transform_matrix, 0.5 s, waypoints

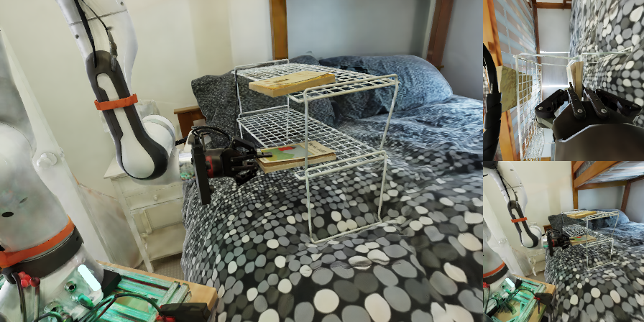R 364 -359 178, 39 -92 -5, -2 4 -100, 19. Camera -215 -561 475, 82 39 -43, 37 -92 -13
matrix: -0.920 -0.024 0.391 0.364 -0.392 0.042 -0.919 -0.359 0.005 -0.999 -0.048 0.178; gripper: 0.019

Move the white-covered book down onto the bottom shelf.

matrix: -0.921 -0.007 0.389 0.373 -0.389 0.026 -0.921 -0.377 -0.004 -1.000 -0.027 0.165; gripper: 0.048
